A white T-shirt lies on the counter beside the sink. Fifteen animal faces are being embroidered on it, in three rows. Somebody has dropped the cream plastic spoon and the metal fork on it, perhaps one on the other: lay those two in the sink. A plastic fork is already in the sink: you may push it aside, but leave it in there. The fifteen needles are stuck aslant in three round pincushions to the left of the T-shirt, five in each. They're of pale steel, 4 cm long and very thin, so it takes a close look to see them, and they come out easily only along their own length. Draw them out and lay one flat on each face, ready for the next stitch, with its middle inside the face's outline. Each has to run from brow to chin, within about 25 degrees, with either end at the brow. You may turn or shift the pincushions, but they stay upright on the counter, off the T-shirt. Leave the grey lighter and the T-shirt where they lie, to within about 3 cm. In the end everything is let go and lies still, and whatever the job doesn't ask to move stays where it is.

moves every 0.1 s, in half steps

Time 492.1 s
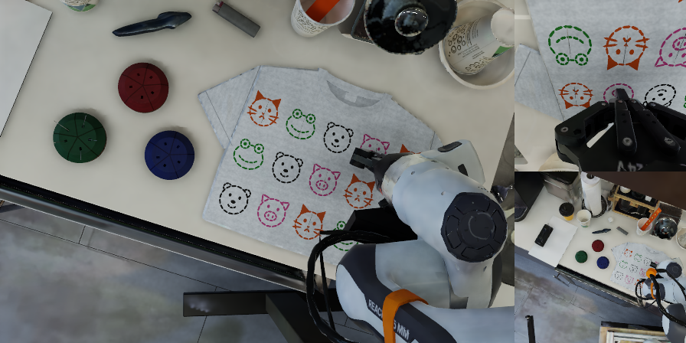C582 R579705258508597524405500532002e568551185

hold
hold
hold
R502502498500500500515
R502502498500500500515
R502502500500500500513
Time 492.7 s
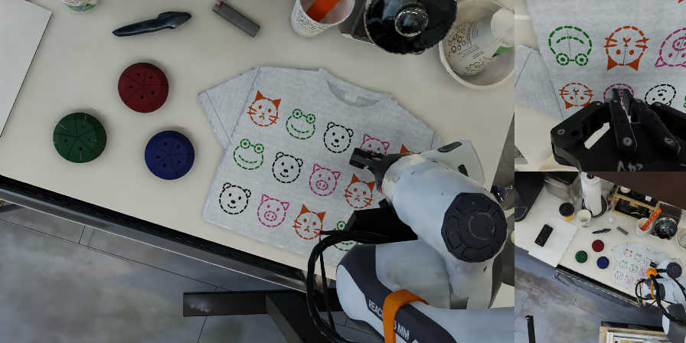C582 R579705258508597524405500532015e568551185

hold
R496480502
R490458501
R461434505
R435418504500502500500
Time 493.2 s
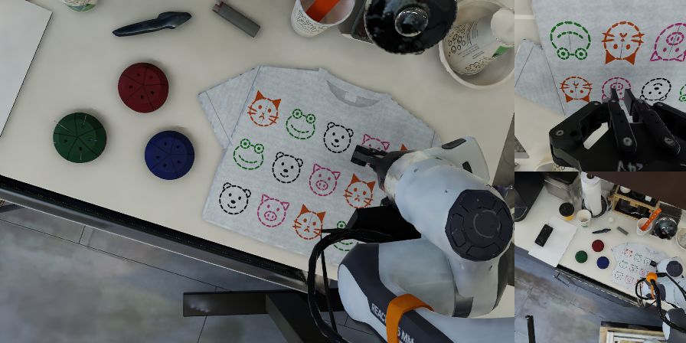C582 R577700259509597523405501532017e567549181

R411422502
R402432499
R406444498500504500500
R412460500
R411470506502506500500
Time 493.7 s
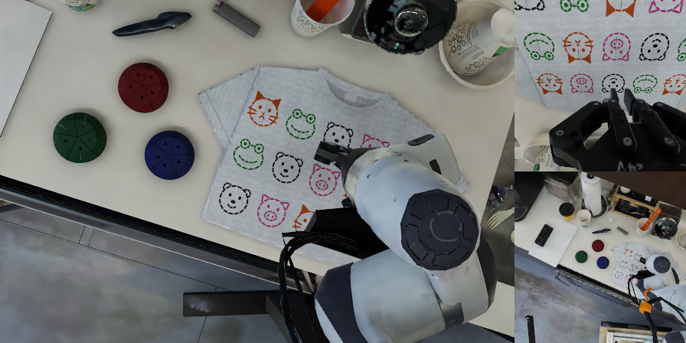C582 R559689259508597523406500533017e564543169

R410478514
R408486520
R406492522502504498500
R404496523
R400502523500504496500
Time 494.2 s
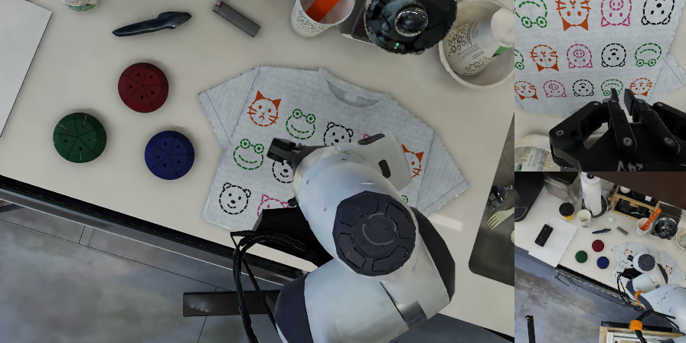C582 R542685259507597524407498536017e561543167

R399506525501504494500
R399510527501506494500
R397512527502506496500
R395514527502506496500
R395514525502506496500
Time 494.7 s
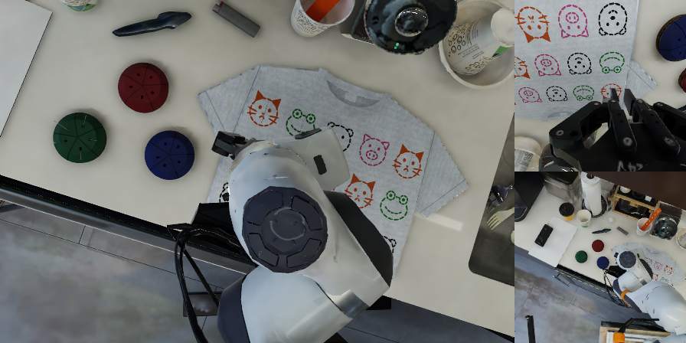C582 R525685261509597524407499538017e554545168

R393514525500506496500
R391514524
R389514524
R389516524500506498500
R388518522500506498500
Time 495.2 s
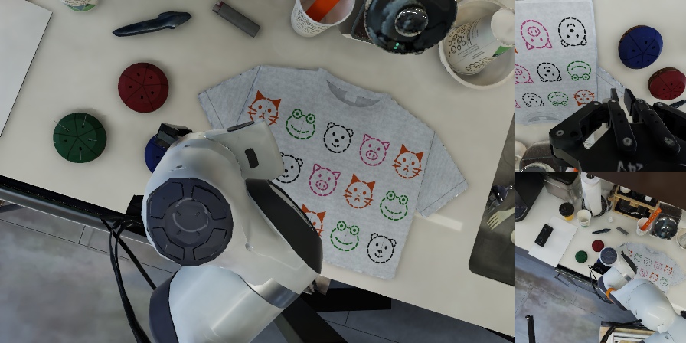C582 R507684263510596524408500540017e546548170

R388518522500506498500
R386518522
R384518522500506498500
R384520520
R382520519
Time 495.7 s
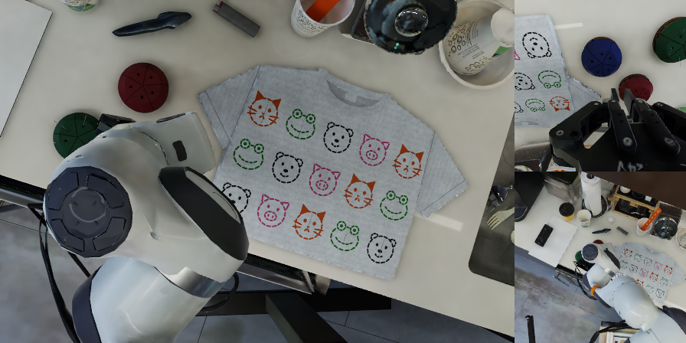C582 R489684265511596524410500543017e537553172

R384522518500504498500
R392522516
R410522514500504498500
R421522511
R429522510
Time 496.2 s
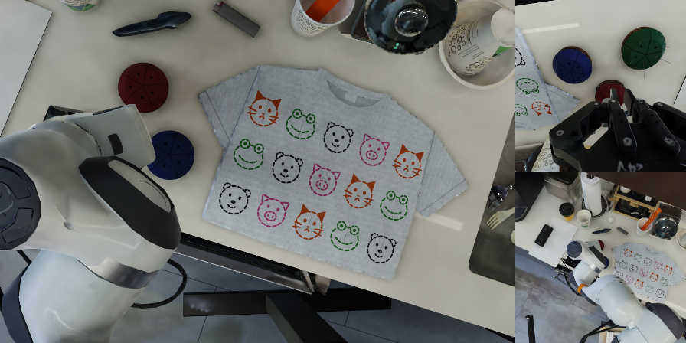C582 R475684267513596525410500544017e530558173

R435522506500504500500
R441522505
R446522501
R452522500
R460520498
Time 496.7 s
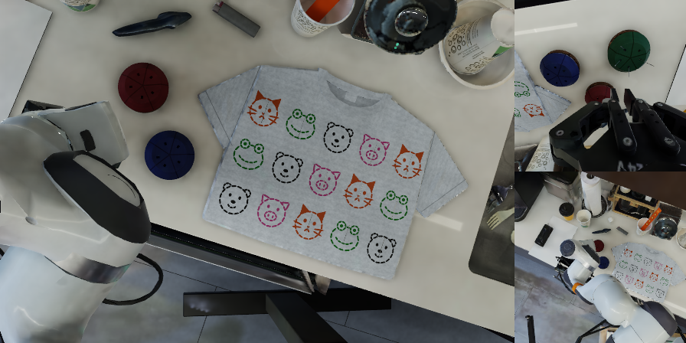C582 R469684269513596526411500545017e527561174

R460520498
R460520496
R456520496
R458522494
R464522495
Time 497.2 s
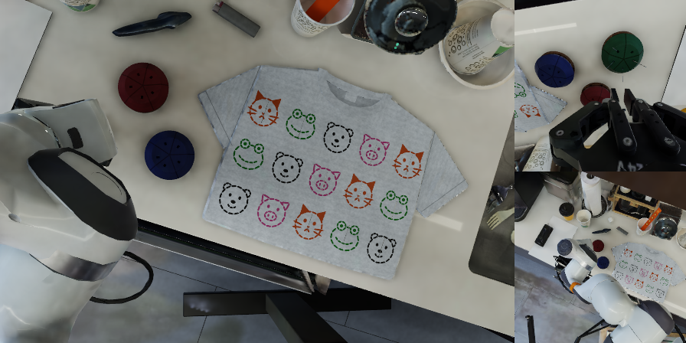C582 R466684269513596526411500546017e525563175

R470522495
R472522494
R474520494
R474520494
R478518494
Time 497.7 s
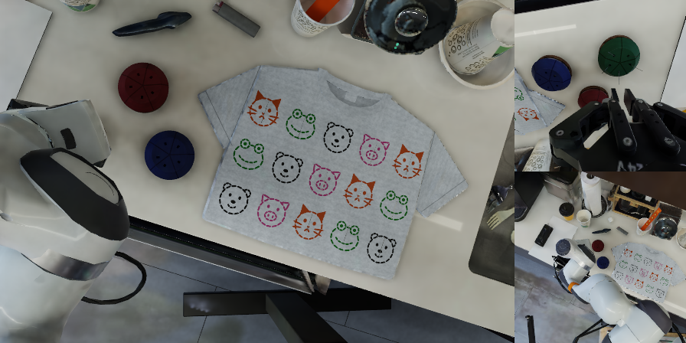C582 R464685268513596525411500546017e524564175

R486514497
R494506501
hold
R504496504
R506494503
